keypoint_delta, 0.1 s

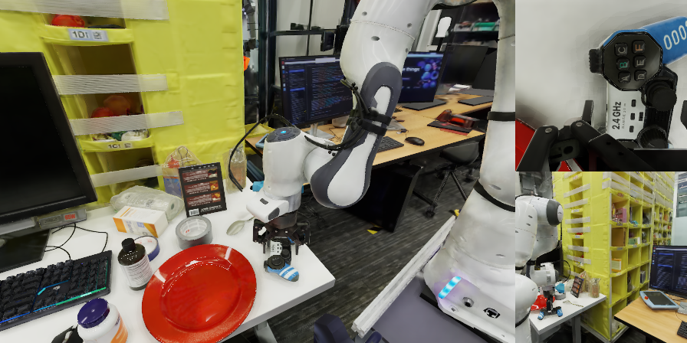R 62 507 457, 2 100 0, 100 -2 -8, 82. Camera 533, 0 49 87, 100 0 0

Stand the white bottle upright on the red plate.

R496455497495500501506500500
